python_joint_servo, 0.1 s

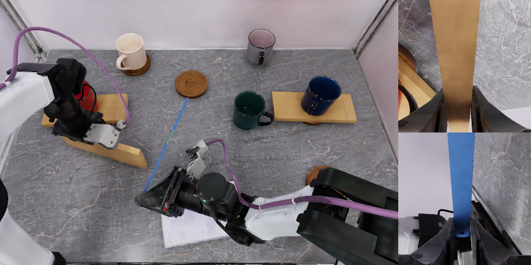R joints 60 106 35 59 -8 83, 174 125 109, 35 91 -22, -1 -23 -97, 12. L joints -3 105 79 -64 0 104, 348 320 85, 1 2 -100, -95 31 -1, 16. Camera 1 -5 718, 49 0 -87, 0 -100 -1
right.servo_j([1.052, 1.857, 0.608, 1.029, -0.136, 1.454])
right.gripper.move(0.012)
left.servo_j([-0.053, 1.831, 1.382, -1.125, 0.000, 1.817])
left.gripper.move(0.016)

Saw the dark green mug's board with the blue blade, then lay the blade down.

right.servo_j([0.993, 2.040, 0.806, 1.221, -0.291, 1.568])
right.gripper.move(0.000)
left.servo_j([-0.052, 1.835, 1.352, -1.102, -0.017, 1.800])
left.gripper.move(0.000)
